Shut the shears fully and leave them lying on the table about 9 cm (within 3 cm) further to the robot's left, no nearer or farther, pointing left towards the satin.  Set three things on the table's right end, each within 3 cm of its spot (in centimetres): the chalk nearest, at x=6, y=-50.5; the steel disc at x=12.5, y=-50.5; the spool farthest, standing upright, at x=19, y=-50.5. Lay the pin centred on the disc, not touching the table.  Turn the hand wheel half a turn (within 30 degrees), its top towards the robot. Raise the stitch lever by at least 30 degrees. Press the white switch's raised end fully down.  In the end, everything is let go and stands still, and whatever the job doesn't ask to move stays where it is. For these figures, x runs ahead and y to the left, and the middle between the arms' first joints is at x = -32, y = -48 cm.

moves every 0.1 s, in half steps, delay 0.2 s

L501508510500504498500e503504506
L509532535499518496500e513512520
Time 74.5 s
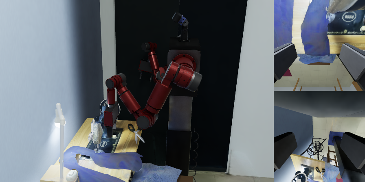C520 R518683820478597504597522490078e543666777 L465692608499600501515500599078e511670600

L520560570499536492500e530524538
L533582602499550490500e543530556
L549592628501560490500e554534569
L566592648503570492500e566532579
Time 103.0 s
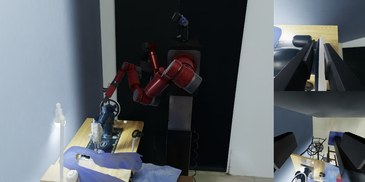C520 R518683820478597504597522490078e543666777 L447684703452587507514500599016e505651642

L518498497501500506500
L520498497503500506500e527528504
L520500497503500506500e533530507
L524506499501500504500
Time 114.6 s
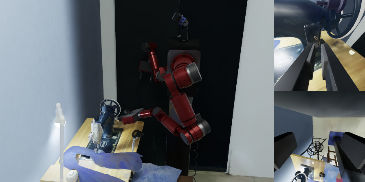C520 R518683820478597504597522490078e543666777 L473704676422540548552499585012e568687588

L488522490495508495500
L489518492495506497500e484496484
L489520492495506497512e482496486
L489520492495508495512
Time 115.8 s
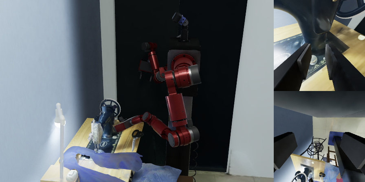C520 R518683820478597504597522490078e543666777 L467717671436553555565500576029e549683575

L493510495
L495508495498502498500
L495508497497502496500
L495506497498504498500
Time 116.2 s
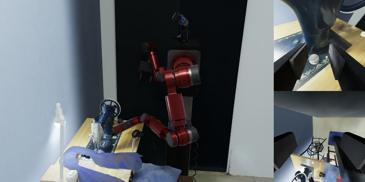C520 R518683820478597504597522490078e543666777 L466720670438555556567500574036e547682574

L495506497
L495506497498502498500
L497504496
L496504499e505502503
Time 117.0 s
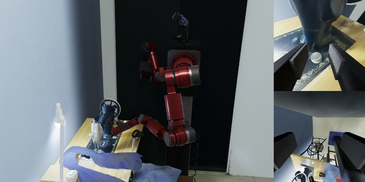C520 R518683820478597504597522490078e543666777 L465723669441558556569500572036e544681572

L498502498
L498504498498502500500
L498504498
L496504499500502498500
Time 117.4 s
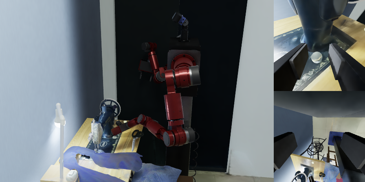C520 R518683820478597504597522490078e543666777 L465723669442559557570500571036e543680572

L498504498
L498502498e507504505
L498504498e507506507
hold
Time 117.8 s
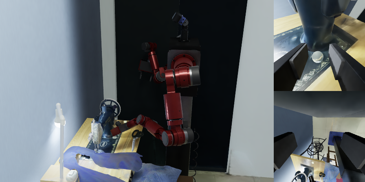C520 R518683820478597504597522490078e543666777 L464724668444560557571500571036e542680571

hold
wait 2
L496508503
L495516505
L495510505
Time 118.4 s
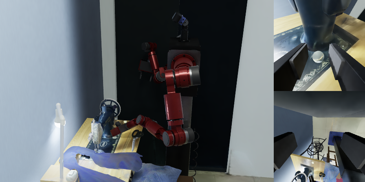C520 R518683820478597504597522490078e543666777 L464725668444560557571500571036e542680572

L496508503
L496512503
L496512503
L498510502
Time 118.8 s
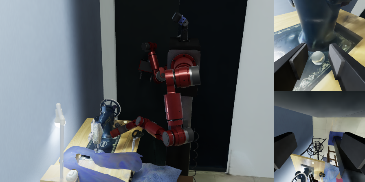C520 R518683820478597504597522490078e543666777 L463728669444560557571500571036e543681573

L498508500
L500506500
L500504500498500500495
L500502500498500500495
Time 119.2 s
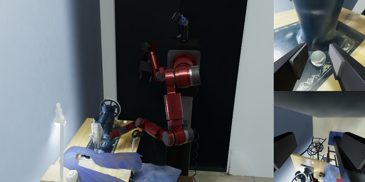C520 R518683820478597504597522490078e543666777 L463730670444560557571500571036e543681574

L500500502500502500495
L500500500500502500495
L500498498500500500495e507504505
L500500500500500500495e509504507
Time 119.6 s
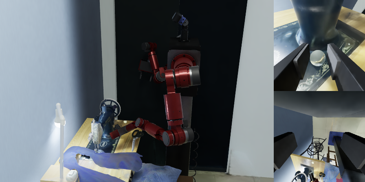C520 R518683820478597504597522490078e543666777 L463730670444560557571500570029e543682574

L500500502500500500495
L500500500500500500495
L500500500500500500495
L502494498502500502507
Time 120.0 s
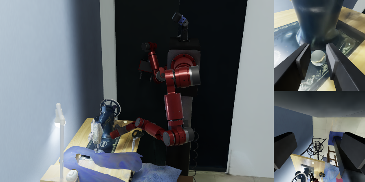C520 R518683820478597504597522490078e543666777 L463730670444560557571500570027e544682575

L505488495507500505500
L507482491509500509500
L511480490509500509500
L510480488509498509500
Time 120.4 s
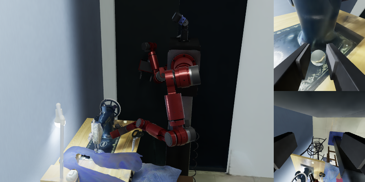C520 R518683820478597504597522490078e543666777 L463728669442556559571500570027e547682574

L509484491507498507500
L505496495
hold
hold
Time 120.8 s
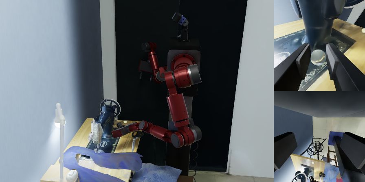C520 R518683820478597504597522490078e543666777 L465724667439549562571500570027e554683573

hold
L510504525500502500500e500506516
L533504588502506498500e494520553
L557490655504508497500e485528593
L566458689507510503500e480526614
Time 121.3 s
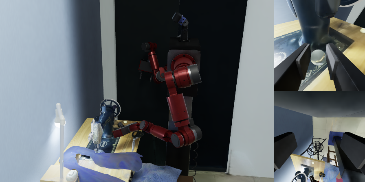C520 R518683820478597504597522490078e543666777 L467725672440549563572500569027e554684577

L560434677509512509500e479516608
L539442618507508509500e486506573
L513472547505504505500e494502531
L501492510
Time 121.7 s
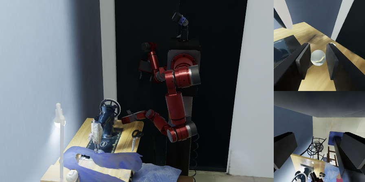C520 R518683820478597504597522490078e543666777 L480717707443545569577500564027e551688596

hold
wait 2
L494504501498496498500e499500508
L482516505496490499500e498500525
L467528511496482499500e496500543
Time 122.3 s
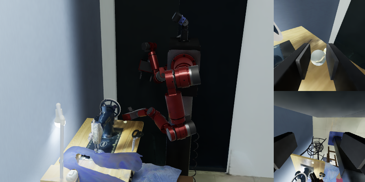C520 R518683820478597504597522490078e543666777 L480715710443544569577500564027e550688600

L456536515495476497500e495496561
L453534523496472499500e493492574
L454528529498470498500e490488584
L460520534500472500500e490482586
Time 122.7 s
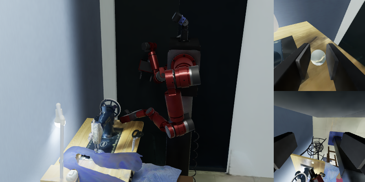C520 R518683820478597504597522490078e543666777 L473722712434547558566501575027e549688610

L471510539502474502500e490476582
L482502541504478501500e491474576
L490494540504484501500e491474566
L497492535504490501500e493478550
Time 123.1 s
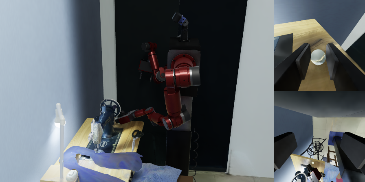C520 R518683820478597504597522490078e543666777 L466726719423547543549502587027e547684627

L499492524504494501500e496486529
L499496510e497494510
hold
hold
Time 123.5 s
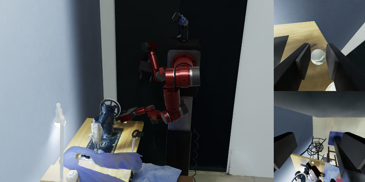C520 R518683820478597504597522490078e543666777 L465725724419545538543500590027e546680636

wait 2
L494504503
L490510503
L488508504
L489508506
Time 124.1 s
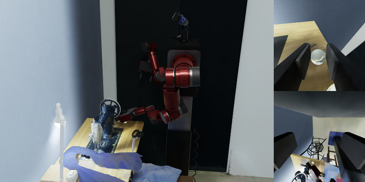C520 R518683820478597504597522490078e543666777 L464726725419545538542500591027e545679637

L493504505
L496504501
L500510500
L500508500
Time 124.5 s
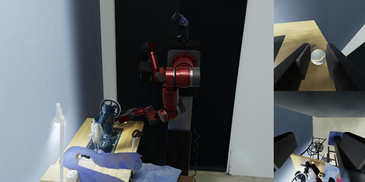C520 R518683820478597504597522490078e543666777 L462728726419545538542500591027e542678638

L500500500500500500514
L500498500500500500510
hold
hold
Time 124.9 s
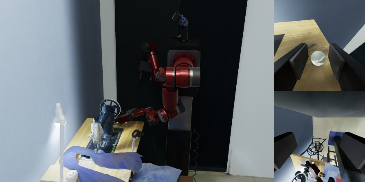C520 R518683820478597504597522490078e543666777 L462729726419545538542500591037e542678638

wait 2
L506492497
L511480494
L515478494
L511486494
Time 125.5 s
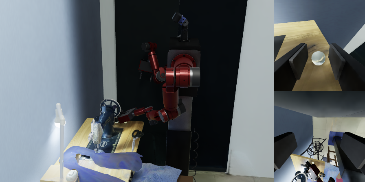C520 R518683820478597504597522490078e543666777 L463727725419545538543500590037e543679637

L506496497e518502501
Le513500504
hold
hold
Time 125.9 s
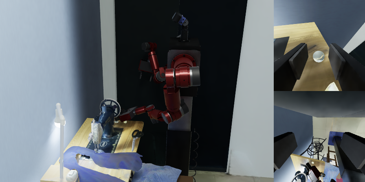C520 R518683820478597504597522490078e543666777 L465724724419545538543500590037e547680636

hold
L499500494e501504494
L499500480498504500500e504512475
L505500463496508501500e507522450
L513500454496512499500e508528428
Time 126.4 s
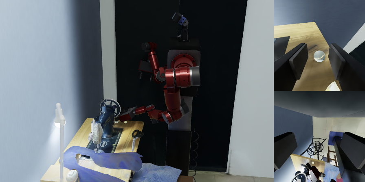C520 R518683820478597504597522490078e543666777 L465724723419545538543500590037e548681634

L527496452498518498500e508528416
L542490456500524498500e511526407
L553488462499526496500e509518410
L556486470501524496500e507512420
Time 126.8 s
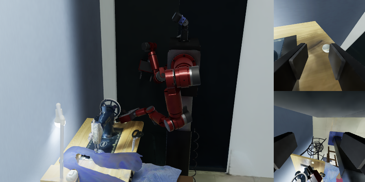C520 R518683820478597504597522490078e543666777 L469723715425546547553501585037e550686620

L549488479502520498500e507506436
L532494485502512498500e504502461
L513498494e502500484
hold
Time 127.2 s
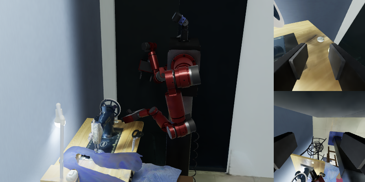C520 R518683820478597504597522490078e543666777 L479719709435548559566498575037e551688606

hold
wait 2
L493508483498500498500e496500486
L480522442493500495500e484498456
L463532400487502492500e470490421
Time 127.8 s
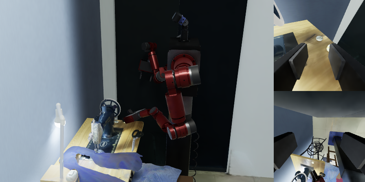C520 R518683820478597504597522490078e543666777 L480720708436548560567497574037e551688602

L454530375484504490500e461482401
L456514375486504490500e459474399
L465502396489504494500e465470414
L477496437493504497500e476478445
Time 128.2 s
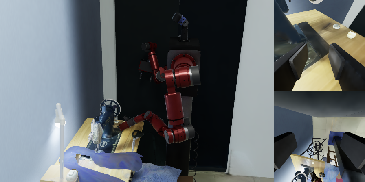C520 R518683820478597504597522490078e543666777 L473725687441558556568499573037e545686588

L490498475e491490479
L497498494
hold
hold
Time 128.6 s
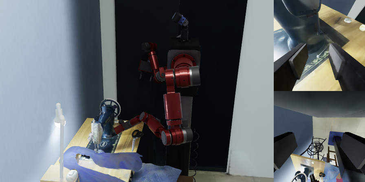C520 R518683820478597504597522490078e543666777 L469725676444561555570500571037e541682577

hold
L496508501500500500495
L494516501500500500495
L494516503500498500495e519510519
L495514505500498500495e524512523
L499514506500500500495
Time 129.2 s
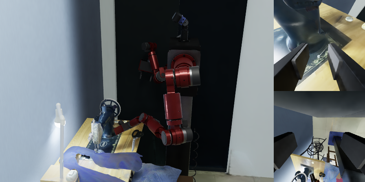C520 R518683820478597504597522490078e543666777 L468727676444561555570500571032e541682578

L498512502500500500495
L498508500500500500495
L500506500500500500495e516506512
L500502500500500500495e516506512
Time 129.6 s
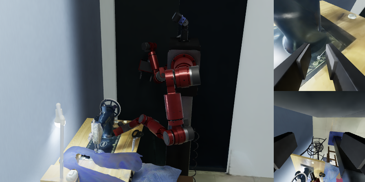C520 R518683820478597504597522490078e543666777 L468730677443561555570500572025e544684580

L500500502502498498495
L500500500500500500495
L500500500500500500495
L500500500500500500495
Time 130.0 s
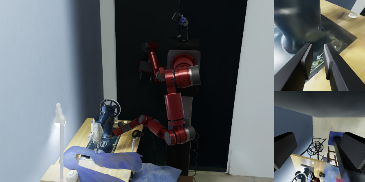C520 R518683820478597504597522490078e543666777 L468730677444562555570500572018e546685582

L500500500500500500495
L500500500500500500495
L500500500500500500495
L500500500500500500495
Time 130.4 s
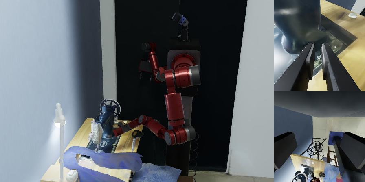C520 R518683820478597504597522490078e543666777 L468730677443562555570500572010e546685582

L500500500500500500495
hold
hold
L502494500505500503508
